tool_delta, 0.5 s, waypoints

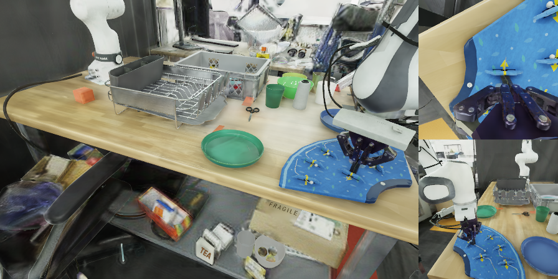R 383 385 471, 2 100 1, -67 0 75, 3. Camera 414, 1 54 84, 100 -2 0

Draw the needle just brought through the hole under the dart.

R500501488500500500513
